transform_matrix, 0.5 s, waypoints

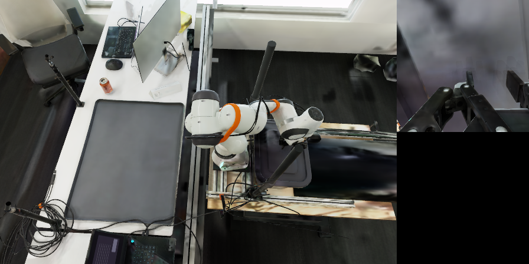R 324 -18 250, -3 0 -100, 97 -25 -3, 46. Camera -101 -597 1481, -4 46 -89, 100 7 0
matrix: 0.248 0.968 -0.029 0.324 0.969 -0.248 0.004 -0.018 -0.003 -0.029 -1.000 0.250; gripper: 0.046

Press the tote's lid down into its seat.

matrix: 0.254 0.967 -0.001 0.322 0.967 -0.254 -0.004 -0.016 -0.004 0.000 -1.000 0.221
